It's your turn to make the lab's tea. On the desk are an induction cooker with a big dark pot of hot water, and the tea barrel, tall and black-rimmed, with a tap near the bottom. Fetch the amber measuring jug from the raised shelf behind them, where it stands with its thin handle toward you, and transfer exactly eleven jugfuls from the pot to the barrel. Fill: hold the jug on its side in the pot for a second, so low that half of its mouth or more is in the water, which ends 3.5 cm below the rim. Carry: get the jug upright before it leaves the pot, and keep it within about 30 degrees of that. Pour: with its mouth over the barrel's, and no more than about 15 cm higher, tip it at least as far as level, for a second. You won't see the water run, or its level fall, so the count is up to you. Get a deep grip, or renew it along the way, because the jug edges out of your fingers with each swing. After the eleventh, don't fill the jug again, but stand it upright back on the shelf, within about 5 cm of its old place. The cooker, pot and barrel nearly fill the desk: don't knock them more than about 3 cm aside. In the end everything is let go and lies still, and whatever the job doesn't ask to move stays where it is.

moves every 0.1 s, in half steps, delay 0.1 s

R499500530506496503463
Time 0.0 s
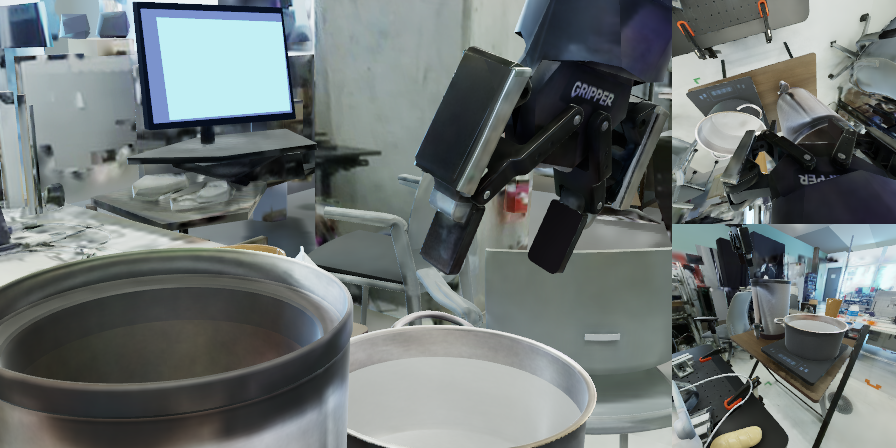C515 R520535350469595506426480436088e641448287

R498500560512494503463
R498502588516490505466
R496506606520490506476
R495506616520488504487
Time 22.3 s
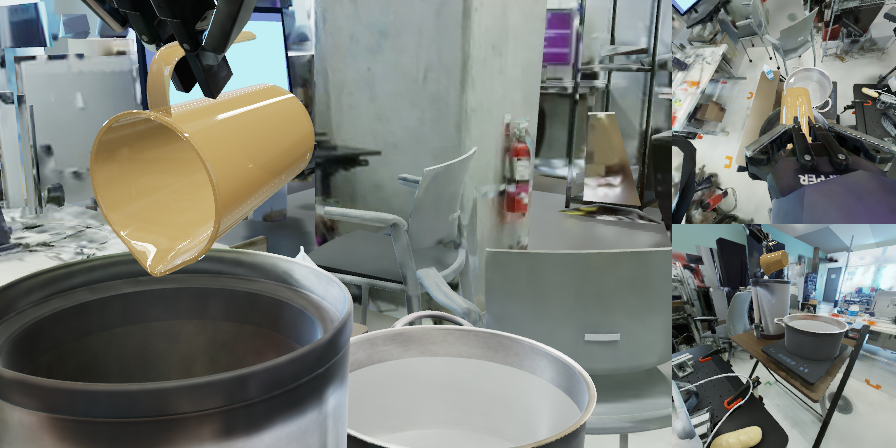C515 R480509367519575564588516455015e586465306

R500492502
R498496498
R496498496
R496502496
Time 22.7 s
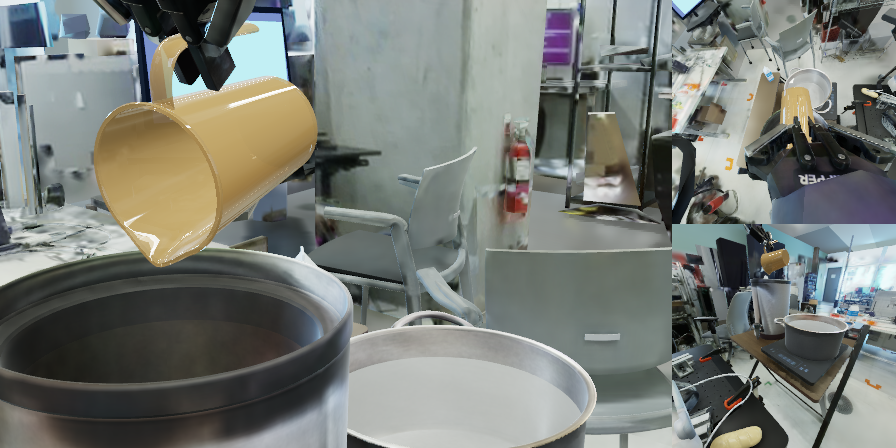C515 R481508368520574564588516454015e585465306

hold
hold
hold
hold
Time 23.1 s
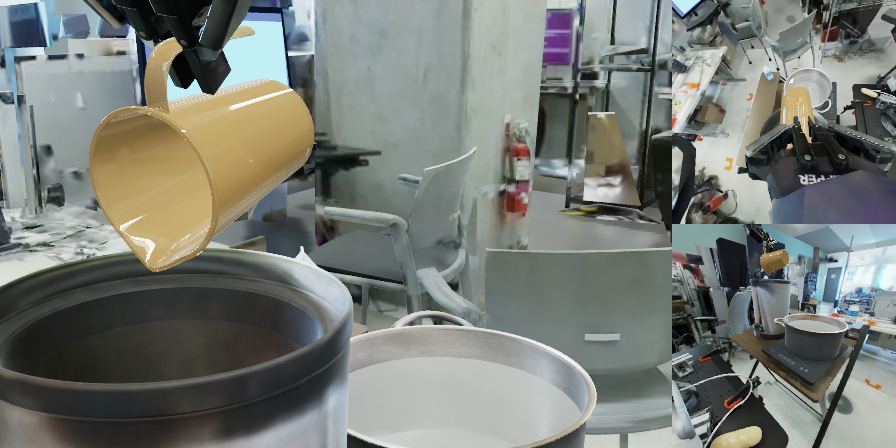C515 R480508367520574564588516454015e585466306

hold
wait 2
R518492524498510500490
R536486547496520502490
R548482567494528503490
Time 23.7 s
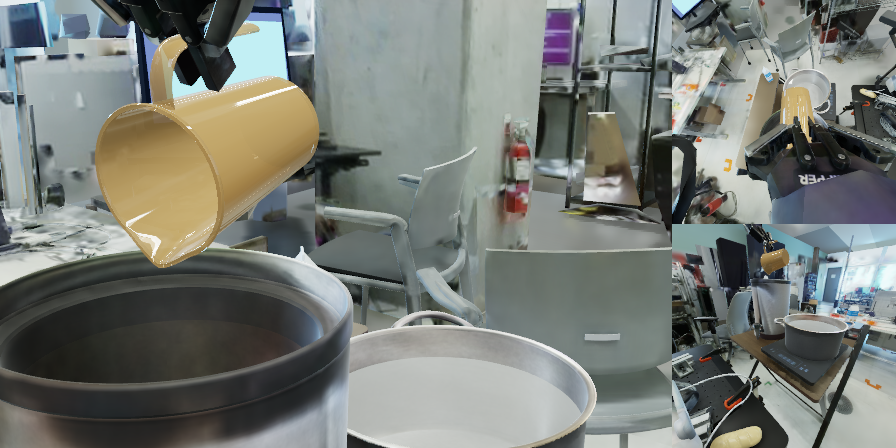C515 R483507370523574564586515452015e584466307

R535490553493522505490
R535500551489522507490
R539506552487524507490
R549508561487528507490
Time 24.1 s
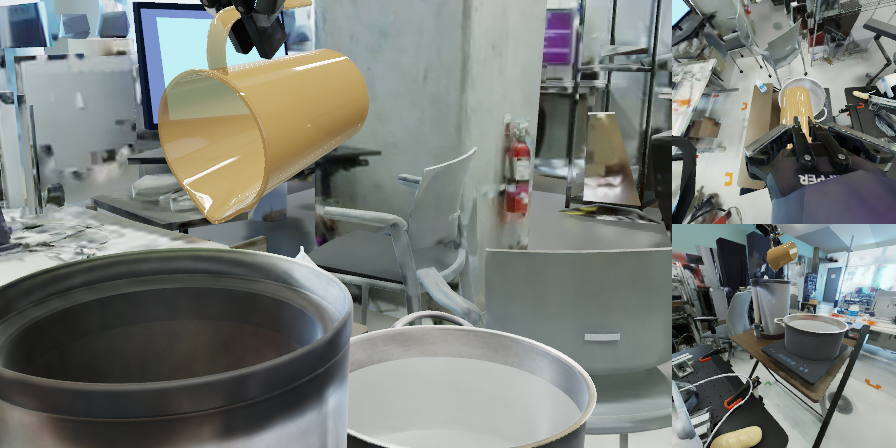C515 R490504380529575560580515442015e584467309

R534510547489522507490
R536516547489522507490
R540520550489522507490
R547522557489524507490
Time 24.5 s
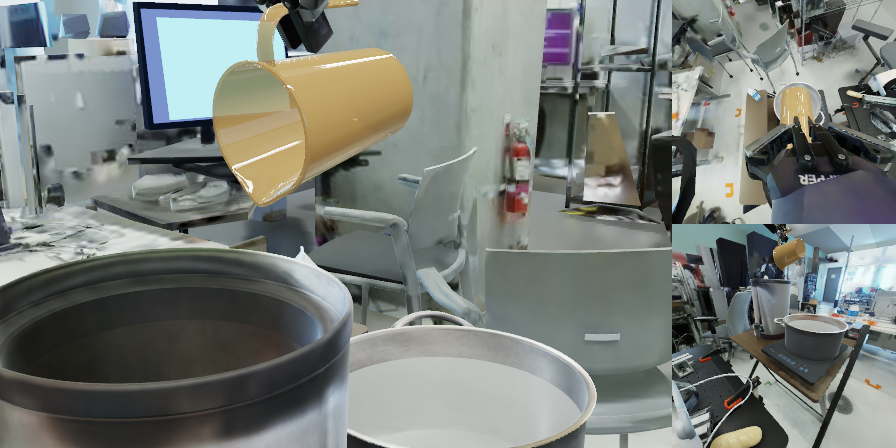C515 R497504389535576555574514434015e584468313

R536520544491520509490
R538526546491522509490
R540532548491524509490
R547538555491528509490
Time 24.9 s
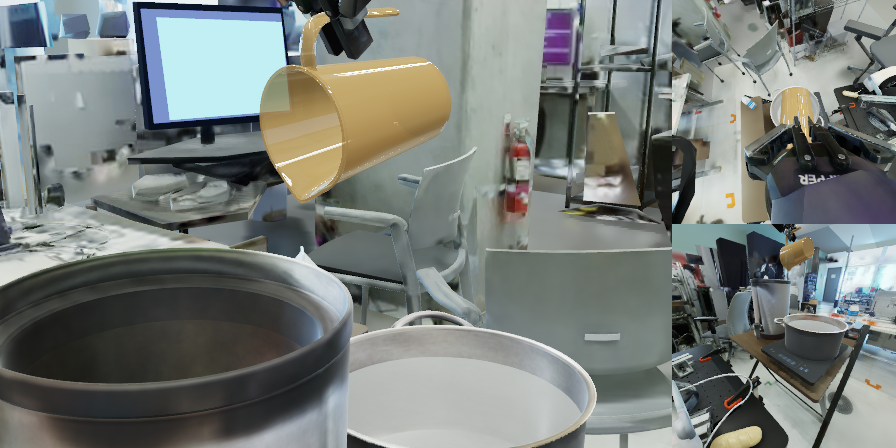C515 R504506397539578549567513427015e585468317

R534532541491524509490
R527550535491524509490
R520568526491526509490
R520586526489528509490
